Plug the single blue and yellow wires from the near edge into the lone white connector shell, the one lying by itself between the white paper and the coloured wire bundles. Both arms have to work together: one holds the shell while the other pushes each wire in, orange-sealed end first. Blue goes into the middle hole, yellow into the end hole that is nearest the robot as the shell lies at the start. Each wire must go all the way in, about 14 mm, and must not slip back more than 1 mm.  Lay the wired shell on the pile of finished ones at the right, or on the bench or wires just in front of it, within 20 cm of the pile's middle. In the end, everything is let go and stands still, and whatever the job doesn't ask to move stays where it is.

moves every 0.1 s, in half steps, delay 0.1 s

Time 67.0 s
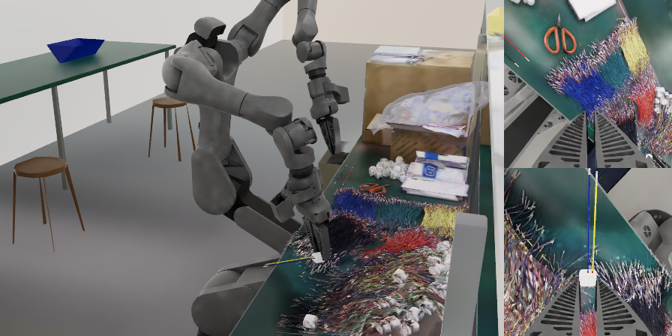C519 R541683591526596514456498590026e449585622 L564654715522590461542455421011e531517807 E500527

R493550486
R497540492e512492498
R501526497e512484498
R500500500500500500490 B500500500
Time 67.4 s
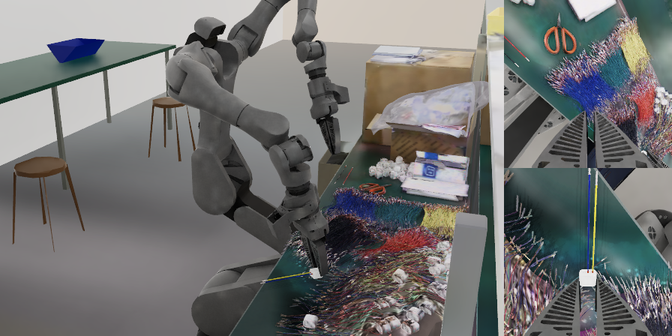C519 R539691588526595515457498590026e451586622 L564654715522590461542455421011e531517807 E500527

R500500500
R496498499
R504490499
R504494499
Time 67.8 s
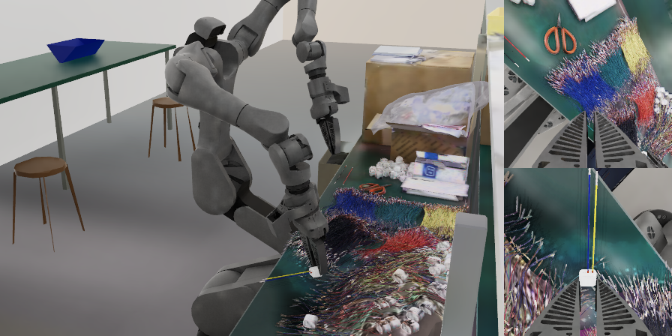C519 R539690588526595515457497590026e450586622 L564654715522590461542455421011e531517807 E500527

hold
hold
R501498497500500500517
R501500497500500500517
R501500497500500500516
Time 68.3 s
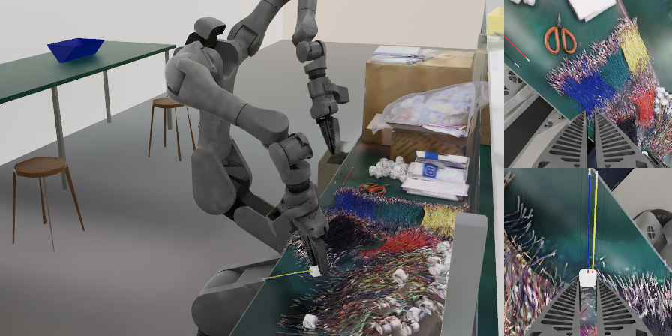C519 R539690588526595515457497590032e450586622 L564654715522590461542455421011e531517807 E500527

hold
hold
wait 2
R497488499
R495476498
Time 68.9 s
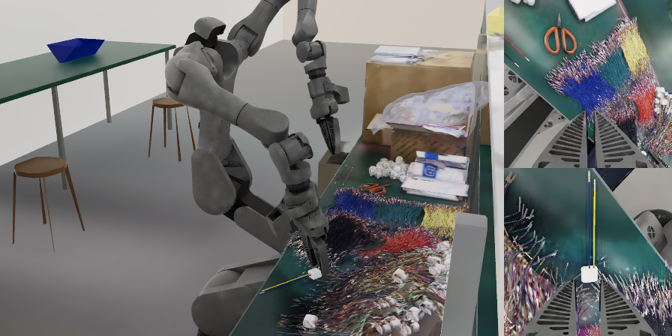C519 R539689588526595515457497590041e450586622 L564654715522590461542455421011e531517807 E500527

R492458494498500505500
R489446493494500508500e506458500
R496440495493500511500e518444498
R515424495491500510500
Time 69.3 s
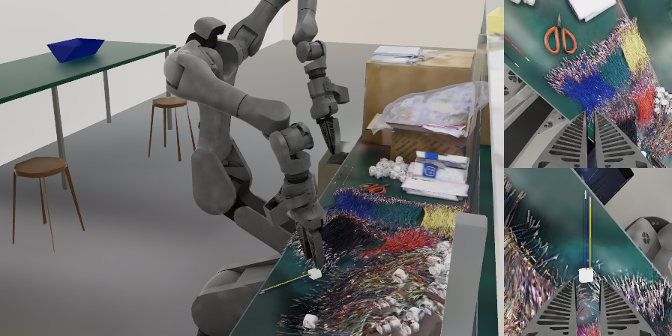C519 R536683587521597513456497590041e451582622 L564654715522590461542455421011e531517807 E500527

R508446497493500511500
R500468500495500510500
R497486497496502508500e518472502
R499496498e509480501
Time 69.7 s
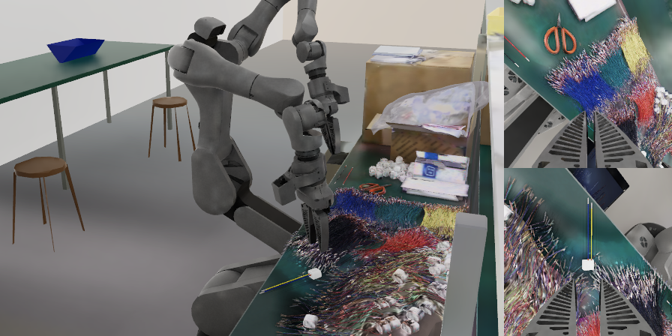C519 R537673587514599510456497590041e455574622 L564654715522590461542455421011e531517807 E500527

R506494498
R504498501
hold
hold
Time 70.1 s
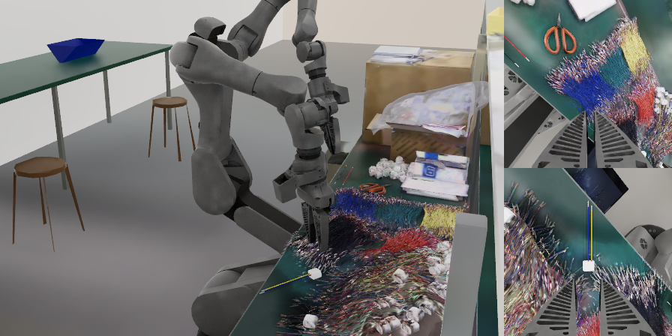C519 R537673587513599508457498590041e456572623 L564654715522590461542455421011e531517807 E500527

hold
hold
hold
hold
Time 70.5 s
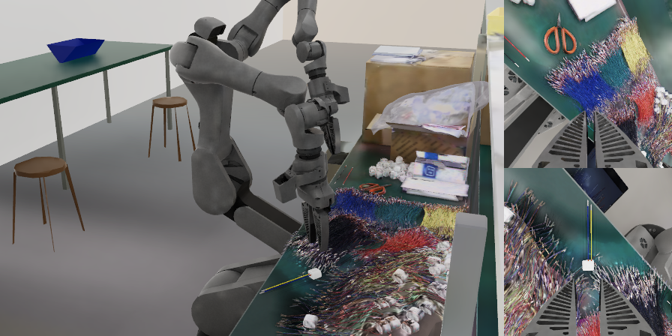C519 R537673587513599509457498590041e456572623 L564654715522590461542455421011e531517807 E500527

hold
hold
hold
hold
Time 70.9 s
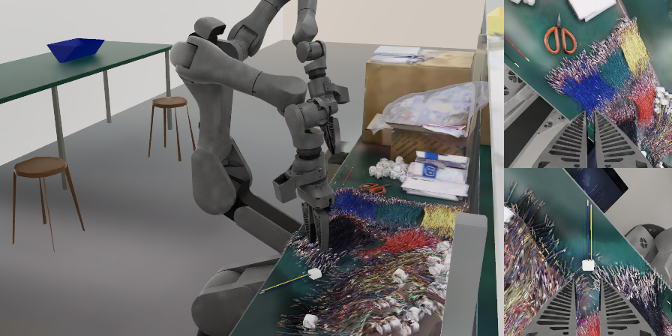C519 R537673587513599509457498590041e456572623 L564654715522590461542455421011e531517807 E500527

hold
hold
hold
hold
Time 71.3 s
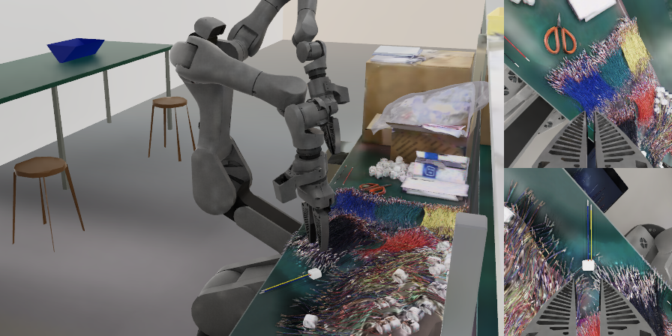C519 R537673587513599509457498590041e456572623 L564654715522590461542455421011e531517807 E500527

hold
hold
hold
hold
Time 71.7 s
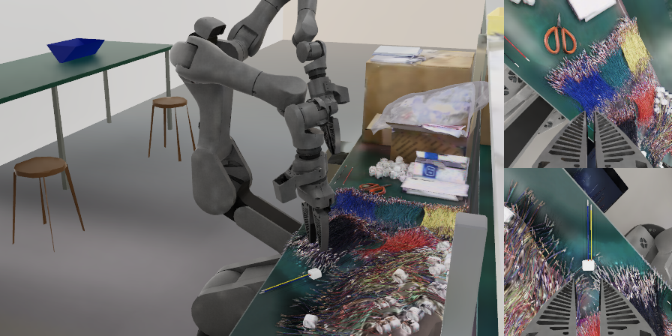C519 R537673587513599509457498590041e456572623 L564654715522590461542455421011e531517807 E500527

done
